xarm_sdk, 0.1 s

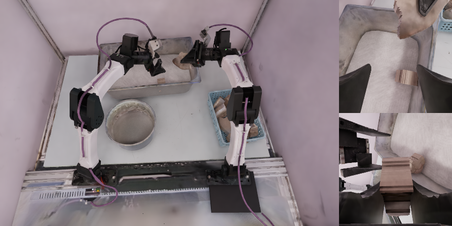R 499 -111 236, 32 89 -33, 34 -44 -83, 37. L 504 6 220, 37 -84 -40, -93 -36 -10, 84. Camera -158 -29 966, 46 -1 -89, -1 -100 1
right.set_servo_cartesian([498.6, -110.7, 236.3, -111.8, -26.1, -9.7])
right.set_gripper_position(372)
left.set_servo_cartesian([503.7, 5.6, 219.9, -165.6, -65.6, -82.1])
left.set_gripper_position(848)

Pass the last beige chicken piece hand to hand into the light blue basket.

right.set_servo_cartesian([468.2, -143.7, 236.4, -118.9, -28.1, -8.5])
right.set_gripper_position(263)
left.set_servo_cartesian([496.3, 15.9, 219.4, -187.1, -61.9, -51.1])
left.set_gripper_position(850)
